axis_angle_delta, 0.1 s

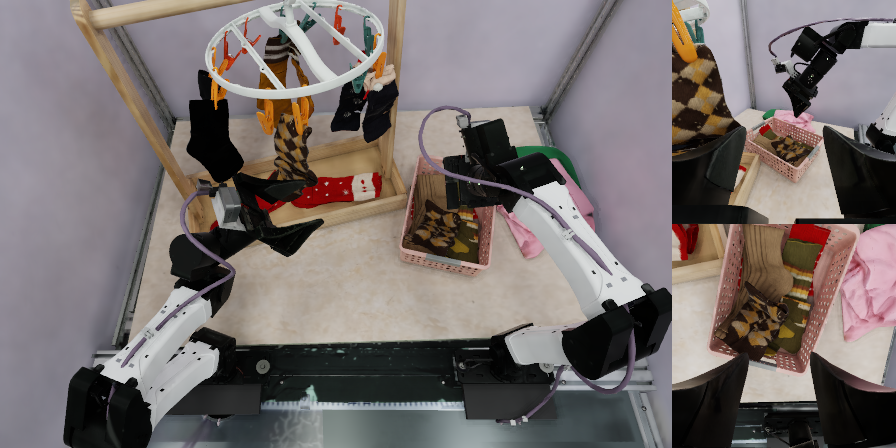R 301 -228 226, 57 -3 -82, 5 -100 7, 66. L 217 96 354, 36 -85 39, -92 -39 2, 84. Camera -158 16 955, 48 4 -88, 0 -100 -4

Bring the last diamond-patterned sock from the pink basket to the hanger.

right position: 1.4 1.2 -2.4; rotation: 0.01 0.24 0.97 16.7; gripper: 4.8
left gripper: 8.5
